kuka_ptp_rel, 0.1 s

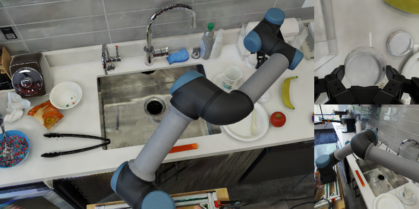R joints -229 -38 46 -98 -90 41, 638 -535 312, 0 0 -100, -100 0 0, 79. Camera -210 31 1531, 48 -6 -88, -12 -99 0

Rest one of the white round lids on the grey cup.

PTP_REL {A1 0.31, A2 -2.16, A3 2.78, A4 -0.62, A5 0.00, A6 0.27}
GRIP(78.6)
